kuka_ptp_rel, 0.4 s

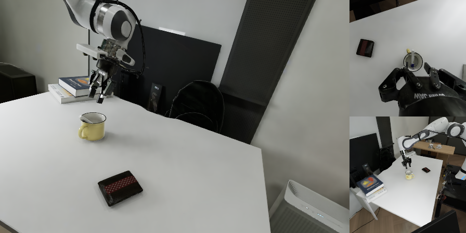R joints 10 44 5 -78 7 104 30, 623 199 168, -33 10 -94, 31 95 -1, 58. Camera 89 -287 478, 87 26 -43, 37 -91 20

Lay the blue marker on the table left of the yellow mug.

PTP_REL {A1 0.81, A2 -1.22, A3 0.56, A4 -8.16, A5 -0.39, A6 6.30, A7 -2.00}
GRIP(58.5)
